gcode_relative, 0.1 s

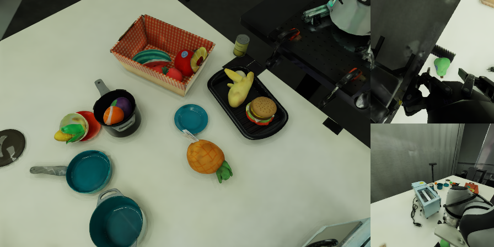R 318 438 97, -14 21 -97, 88 48 -3, 88. Camera 791 121 650, -30 -34 -89, -74 67 0

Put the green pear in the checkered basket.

G4 P0
